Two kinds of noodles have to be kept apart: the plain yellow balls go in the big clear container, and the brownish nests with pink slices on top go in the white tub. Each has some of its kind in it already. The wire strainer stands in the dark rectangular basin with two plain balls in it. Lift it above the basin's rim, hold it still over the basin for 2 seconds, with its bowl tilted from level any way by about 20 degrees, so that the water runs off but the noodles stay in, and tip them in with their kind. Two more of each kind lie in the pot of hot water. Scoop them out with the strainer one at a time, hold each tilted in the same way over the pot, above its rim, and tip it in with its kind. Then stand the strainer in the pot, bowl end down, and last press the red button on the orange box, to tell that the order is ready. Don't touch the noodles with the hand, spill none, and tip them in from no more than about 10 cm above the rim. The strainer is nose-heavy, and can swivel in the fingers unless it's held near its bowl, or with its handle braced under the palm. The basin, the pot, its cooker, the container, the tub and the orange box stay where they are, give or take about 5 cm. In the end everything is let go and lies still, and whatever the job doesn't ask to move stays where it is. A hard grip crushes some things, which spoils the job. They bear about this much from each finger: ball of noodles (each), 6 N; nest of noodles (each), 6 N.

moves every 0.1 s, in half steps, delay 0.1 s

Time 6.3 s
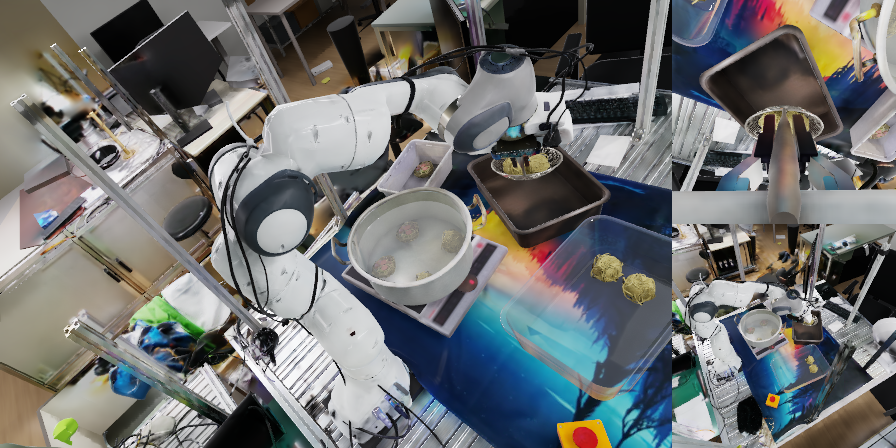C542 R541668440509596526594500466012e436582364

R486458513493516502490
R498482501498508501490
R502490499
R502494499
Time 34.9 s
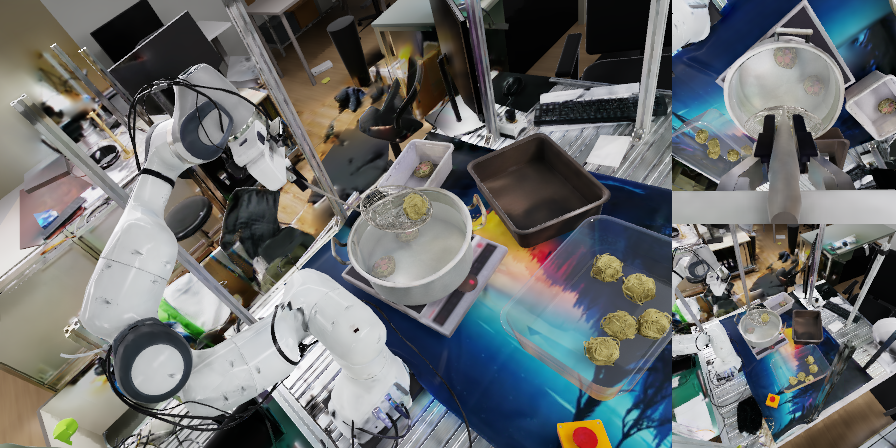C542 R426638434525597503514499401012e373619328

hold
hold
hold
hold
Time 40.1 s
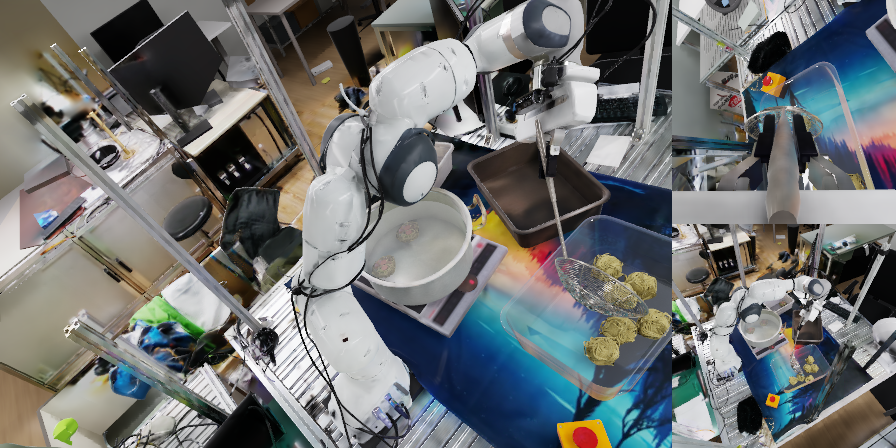C542 R547658409466561428535437430012e477601390

R494502500
R496502501
hold
hold
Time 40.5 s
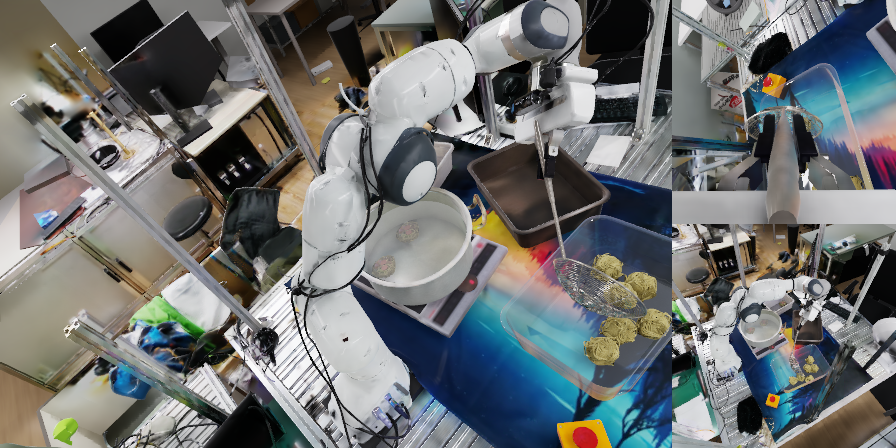C542 R547658409466560428535437431012e477601390

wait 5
R495486497502498499490
R487470495504496499490
R470438488511492497490
R456420485516488496490
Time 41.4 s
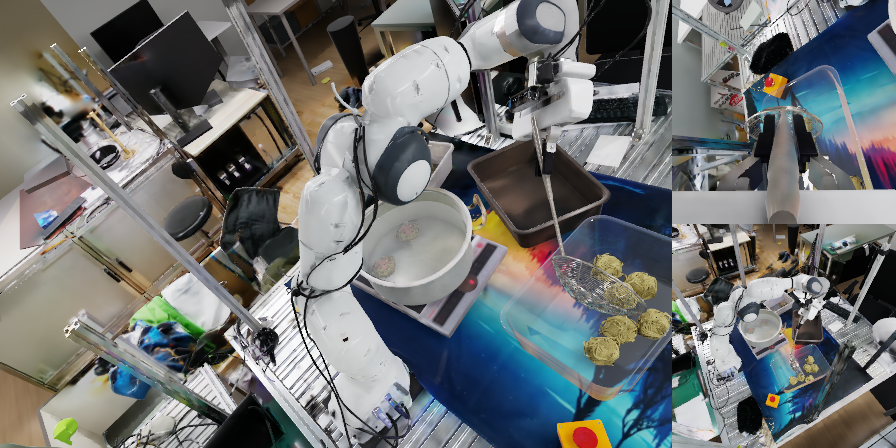C542 R544652408468562429537439430012e471597387

R431420487517478496490
R412430490517470498490
R396446496517464498490
R392448493519460499490
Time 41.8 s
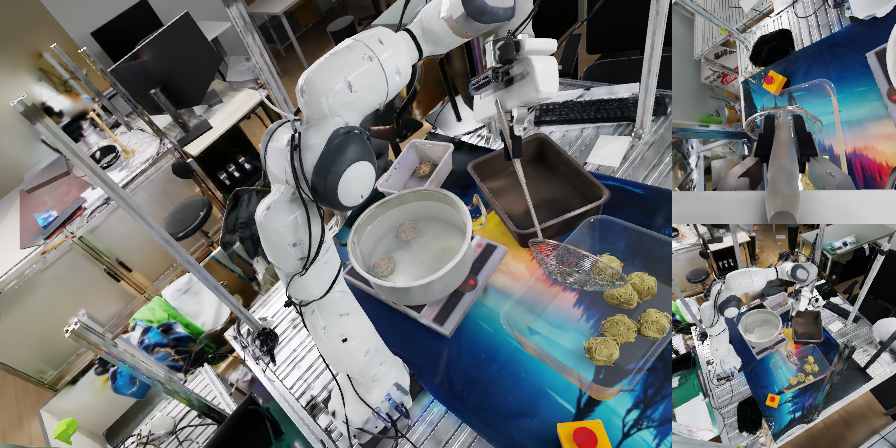C542 R527635407483572433550447431012e449586377

R393444492520458501490
R393444492520456503490
R401448493519454507490
R406452497518454509490
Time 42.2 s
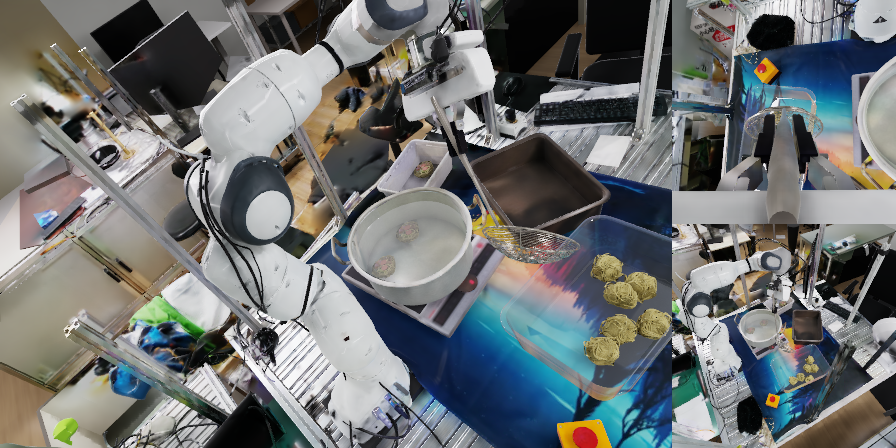C542 R505622405501581441572458444012e422583364

R412472507518456511490
R413488517519458513490
R419504527517460515490
R423506534515460516490
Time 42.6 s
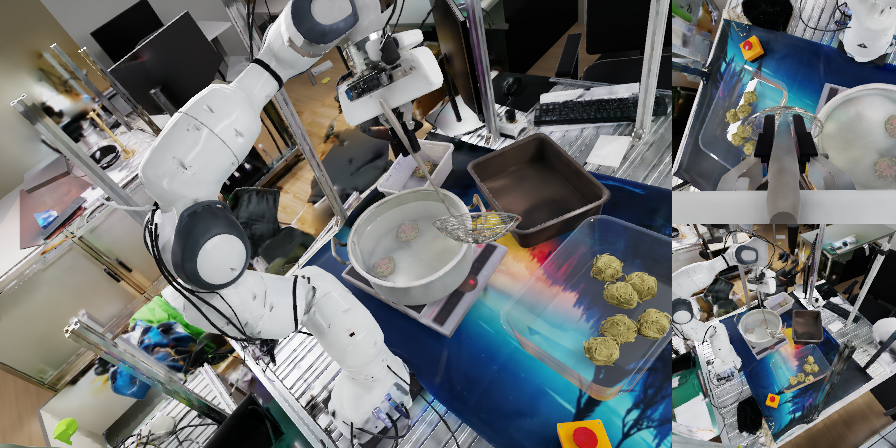C542 R486618408509588454590472466012e408587352

R433508543512460517490
R436510548512462517490
R453530546510464519490
R466548545508464518490
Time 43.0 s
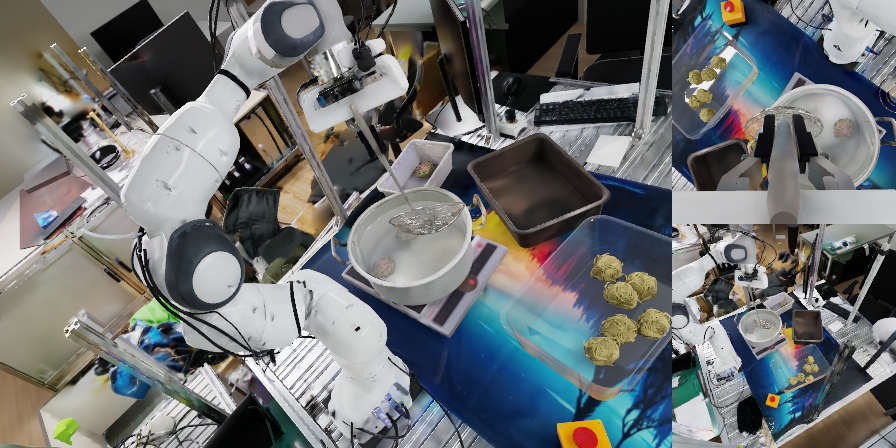C542 R472620417509593464599487492012e406588345

R488578538504466517490
R500592533504470516490
R507576522501480511490
R506550518502486507490
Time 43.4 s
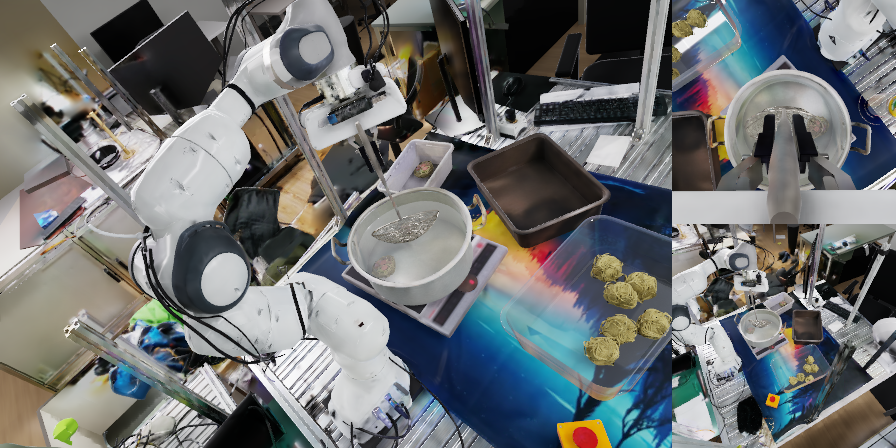C542 R471637423505594467599499513012e408588343

R501514511501492502490
R501504504
hold
hold
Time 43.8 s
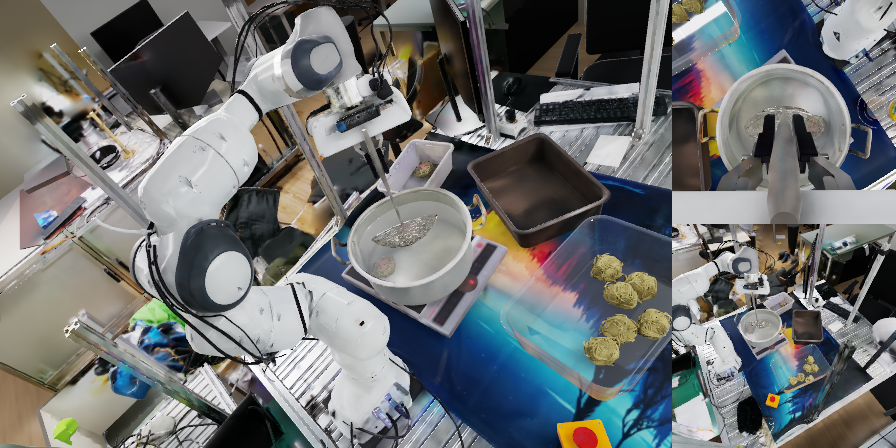C542 R471639425505594467599500516012e409588343

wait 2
R500510502
R500520502
R500546502
R500562502
R500568502
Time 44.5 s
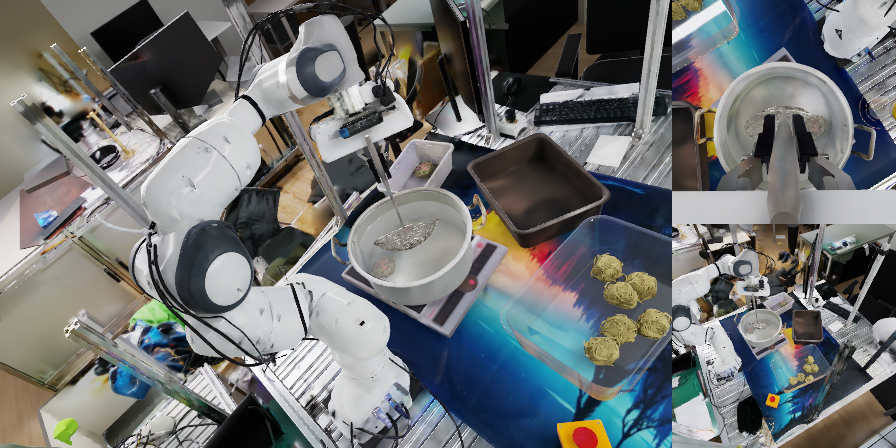C542 R471646425505594467599500516012e408588343

R500560502
R499542504
R499532504
R498518510
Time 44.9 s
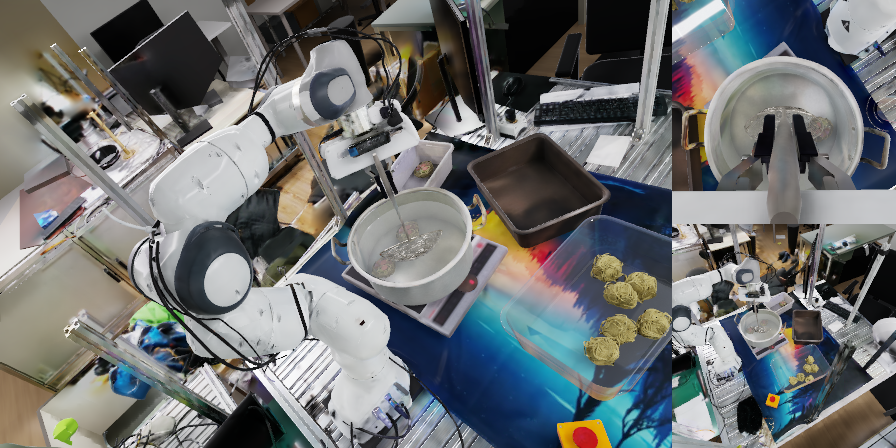C542 R471656425505594467599500516012e408588342

R498512516
R496506526
R497502530
R495500536
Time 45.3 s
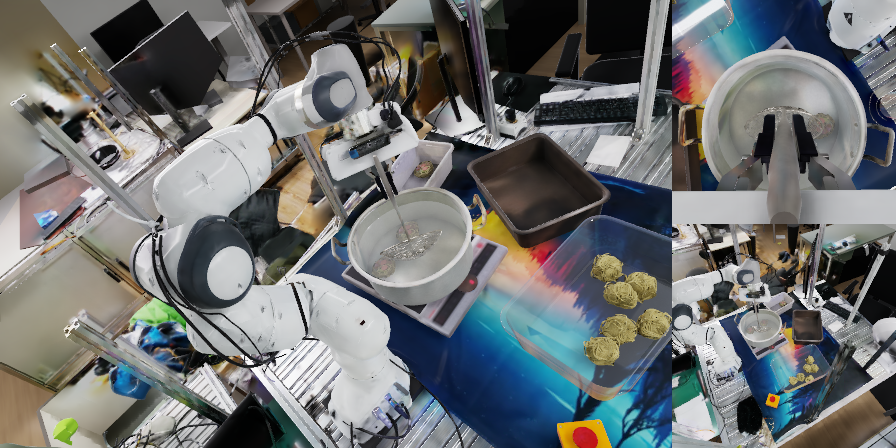C542 R470658429506594467599500516012e410587345

R495500538
R494500542
R493500544
R493500546
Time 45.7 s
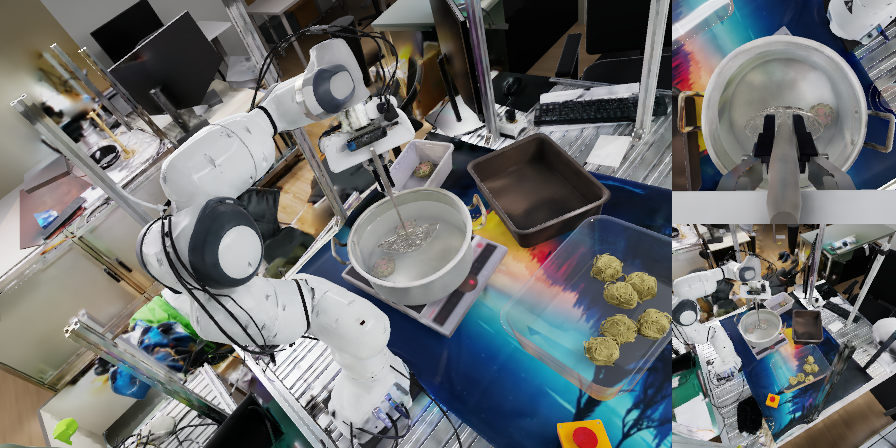C542 R469658436506594467599500516012e413585350

R493500544
R494500540
R494500540
R496500534
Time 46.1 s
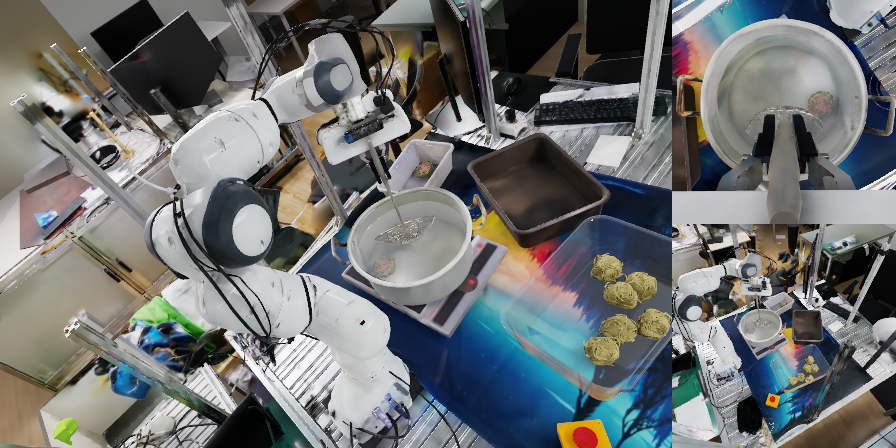C542 R468658444506594467599500516012e417584355

R498500524
R500502502506502500490
R501504486512502501490
R506506460520500503490
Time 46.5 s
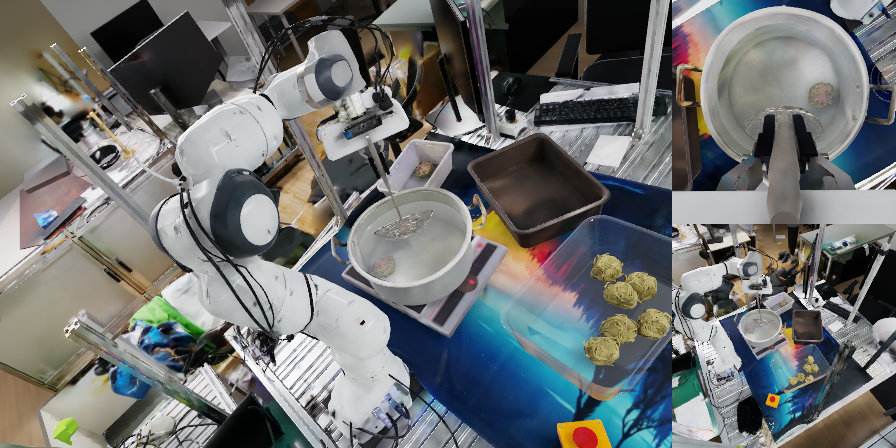C542 R468658446505595470599499515012e416585354

R508508444524498504490
R510514435528500505490
R509516430530500503490
R510510426532498504490
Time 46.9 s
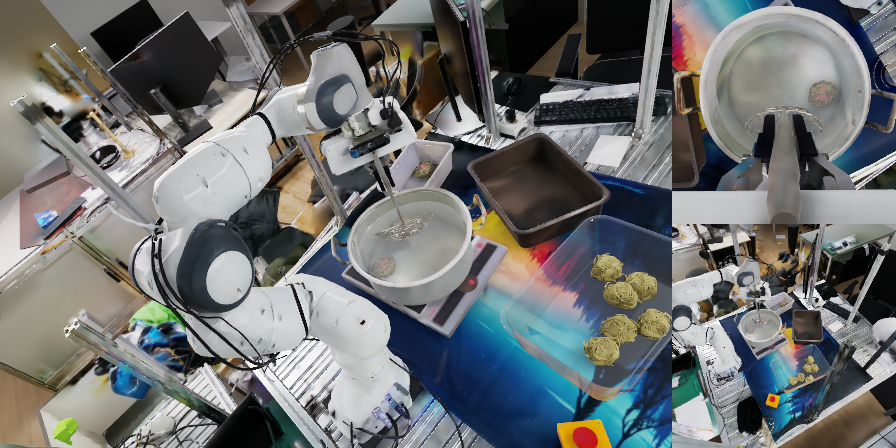C542 R470660433502599488599500515012e406591337

R511500422532498504490
R514478419532496506490
R519462418530496505490
R522442419525494506490
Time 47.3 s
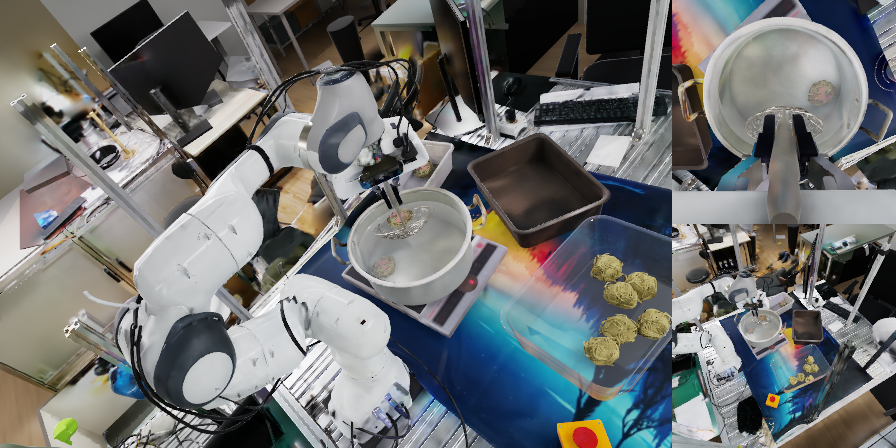C542 R473656417499599511599499517012e397604320

R524436421520494503490
R525430434516492504490
R523428440512492503490
R515444456508494502490
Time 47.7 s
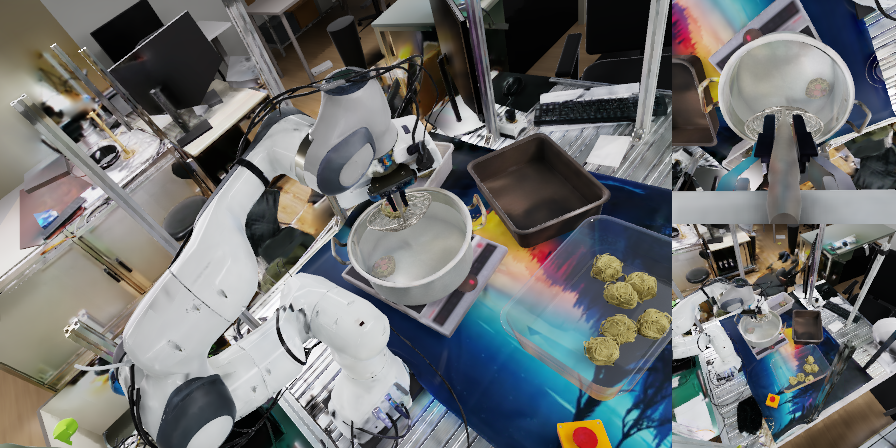C542 R478642402495597523597500523012e393613312

R511462472
R502488490
R502496499
hold
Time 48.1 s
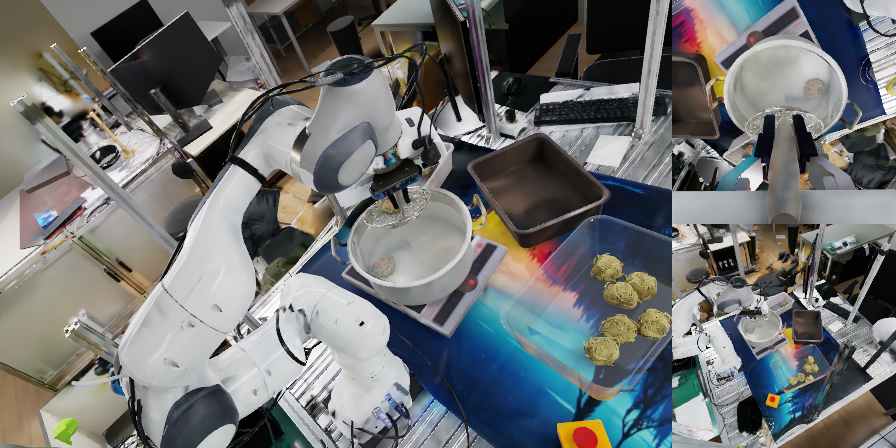C542 R479638398495597524597499524012e393614311

hold
hold
hold
hold
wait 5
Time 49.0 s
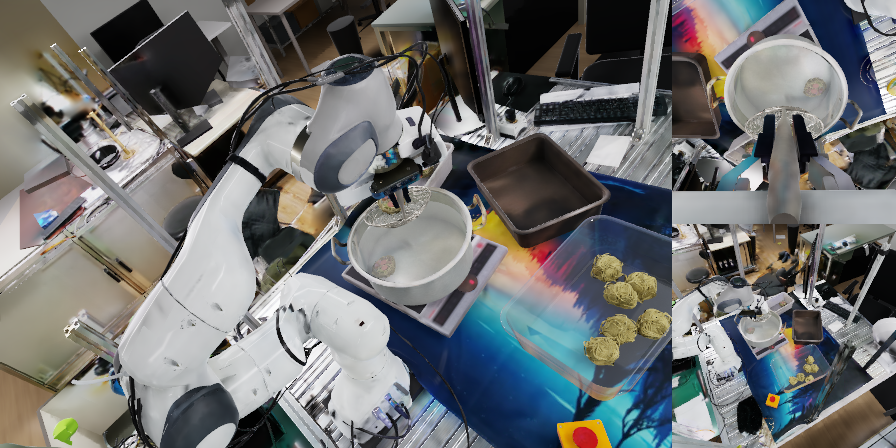C542 R479638399495597524597499523012e393614311

hold
hold
hold
hold
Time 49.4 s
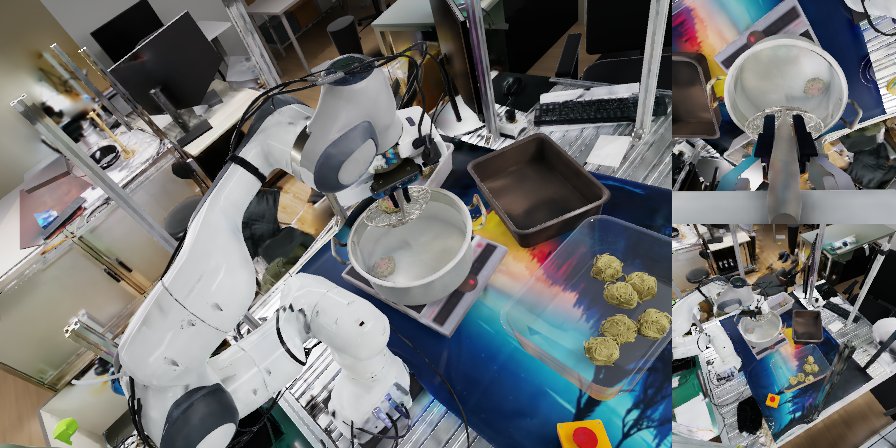C542 R479638399495597524597499523012e393614311

hold
hold
hold
hold
